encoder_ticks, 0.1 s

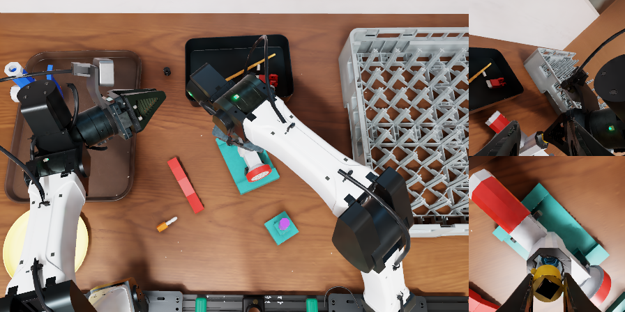R joints 45 121 110 -72 14 64, 344 21 145, 25 -9 -96, -36 -93 0, 19. L joints 14 78 50 1 67 -19, 363 186 276, 58 -79 -18, -52 -53 67, 31. Camera 29 38 898, 34 1 -94, 1 -100 0
2558,3419,3295,1226,2206,2779,19,2210,2932,2612,2065,2806,1830,31

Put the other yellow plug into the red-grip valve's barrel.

2557,3414,3255,1259,2207,2786,12,2210,2932,2612,2065,2807,1830,31
